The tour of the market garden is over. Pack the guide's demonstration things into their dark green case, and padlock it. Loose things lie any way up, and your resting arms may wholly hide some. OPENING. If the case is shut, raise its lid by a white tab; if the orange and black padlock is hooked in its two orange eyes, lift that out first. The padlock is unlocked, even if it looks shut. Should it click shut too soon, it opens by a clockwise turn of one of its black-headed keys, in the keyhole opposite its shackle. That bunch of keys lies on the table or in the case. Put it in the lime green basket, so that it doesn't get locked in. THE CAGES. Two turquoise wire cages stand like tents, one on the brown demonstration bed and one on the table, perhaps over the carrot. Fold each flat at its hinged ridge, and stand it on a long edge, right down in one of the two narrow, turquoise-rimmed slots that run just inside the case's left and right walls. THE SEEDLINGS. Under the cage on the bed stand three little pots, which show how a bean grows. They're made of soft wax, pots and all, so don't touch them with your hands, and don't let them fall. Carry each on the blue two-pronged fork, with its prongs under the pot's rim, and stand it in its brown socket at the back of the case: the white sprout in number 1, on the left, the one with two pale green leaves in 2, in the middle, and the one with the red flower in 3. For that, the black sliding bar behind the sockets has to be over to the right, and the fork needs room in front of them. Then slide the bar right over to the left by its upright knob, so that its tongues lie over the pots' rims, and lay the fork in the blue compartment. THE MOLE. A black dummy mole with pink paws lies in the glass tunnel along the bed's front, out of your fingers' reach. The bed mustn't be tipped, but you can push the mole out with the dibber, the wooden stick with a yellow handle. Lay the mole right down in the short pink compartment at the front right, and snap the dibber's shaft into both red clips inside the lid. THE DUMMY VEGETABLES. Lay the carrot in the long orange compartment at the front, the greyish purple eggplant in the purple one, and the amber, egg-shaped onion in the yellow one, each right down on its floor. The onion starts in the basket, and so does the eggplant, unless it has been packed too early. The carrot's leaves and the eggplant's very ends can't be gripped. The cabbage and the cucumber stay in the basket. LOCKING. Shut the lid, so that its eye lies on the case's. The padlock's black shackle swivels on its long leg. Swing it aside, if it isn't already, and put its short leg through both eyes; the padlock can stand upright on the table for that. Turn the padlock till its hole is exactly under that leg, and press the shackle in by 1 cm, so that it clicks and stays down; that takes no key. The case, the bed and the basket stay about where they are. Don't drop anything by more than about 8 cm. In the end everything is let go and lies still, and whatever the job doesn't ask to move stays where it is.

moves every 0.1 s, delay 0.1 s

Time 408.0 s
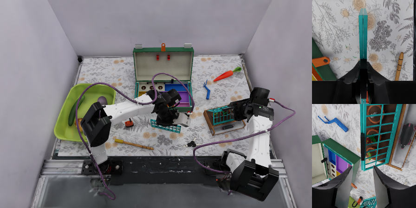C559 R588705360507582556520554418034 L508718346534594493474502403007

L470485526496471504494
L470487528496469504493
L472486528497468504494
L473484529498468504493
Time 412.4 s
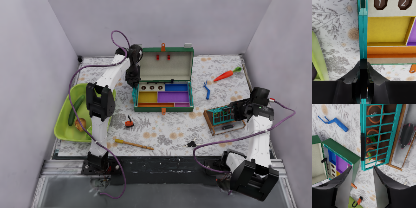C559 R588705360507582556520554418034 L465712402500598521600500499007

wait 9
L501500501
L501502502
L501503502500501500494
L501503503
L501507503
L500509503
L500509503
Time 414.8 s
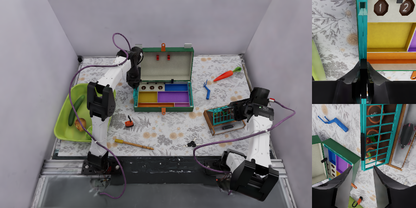C559 R588705360507582556520554418034 L466717404500598522600500499007

L499505500
L499505499
L499504499
L499503499
hold
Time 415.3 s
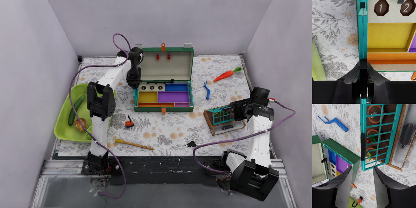C559 R588705360507582556520554418034 L466718404500598521600500499007

hold
hold
hold
L500500505500501500494
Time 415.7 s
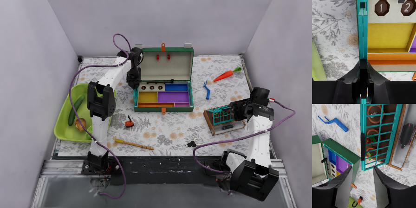C559 R588705360507582556520554418034 L466718404500598521600501498007

L500500509
L501500510
L501496510
L501492506
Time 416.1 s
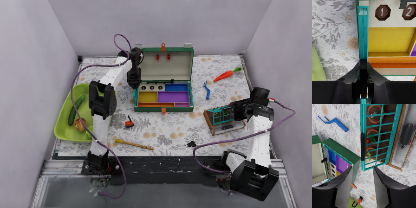C559 R588705360507582556520554418034 L465721406499598520600501498007

L501490505
L501491505
L501492506503500500494
L501494505506500500494
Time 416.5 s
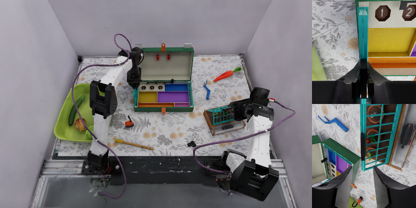C559 R588705360507582556520554418034 L466721406499598519600501497007

L501496503508500500494
L501498502511500500494
L501492503514500500494
L501480505516501500494
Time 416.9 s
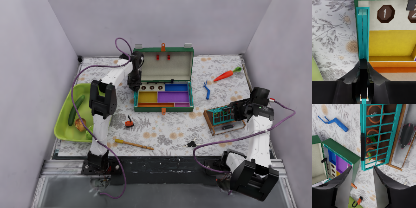C559 R588705360507582556520554418034 L465727405499598519600501498007

L501476505515500500494
L500477506513500501494
L500479506511500502494
L500480506509500502494
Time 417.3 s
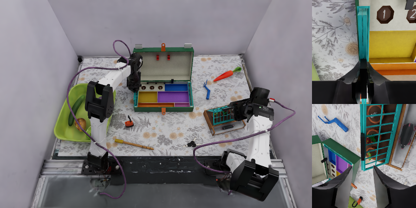C559 R588705360507582556520554418034 L465726405501597526600499498007

L500481505509500502494
L500486504508500502494
L500490503508500502494
L500494503507500502494
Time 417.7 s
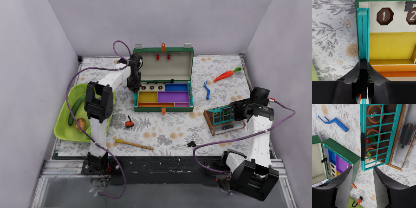C559 R588705360507582556520554418034 L465727405501596528600499498007

L500494503506500502494
L500496503505500502494
L500495503505500502494
L500497503504500501494
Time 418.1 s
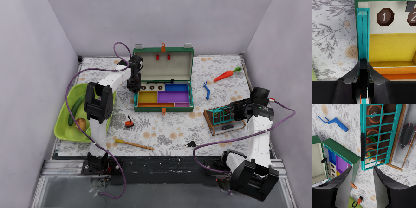C559 R588705360507582556520554418034 L465728405501595530600500498007

L500498503504500501494
L500498503504500501494
L500497503504500501494
L500497503503500501494
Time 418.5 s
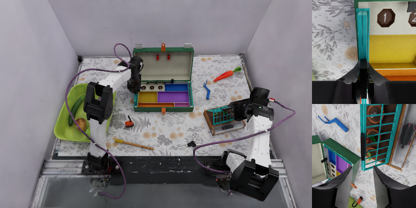C559 R588705360507582556520554418034 L465730405501595531600500498007

L500496503503500502494
L500496503503500502494
L500496503503500502494
L500496503503500502494
L500496503
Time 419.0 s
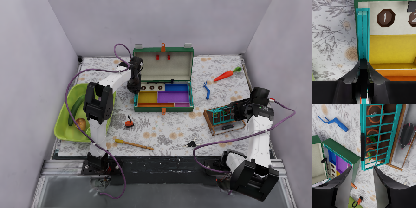C559 R588705360507582556520554418034 L465730405500595531600500498007

L499496503
L499496502
L499496502
L499496502
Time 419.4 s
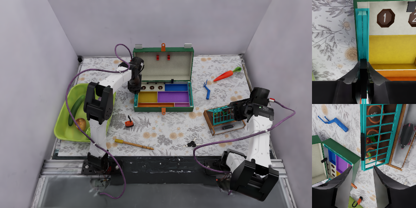C559 R588705360507582556520554418034 L465730405500595532600501497007

L499496502
L499496502
R500510507499501500500 L499497502501500500514
R501519514 L499497502501500500514
R502529520 L500497502501500500512
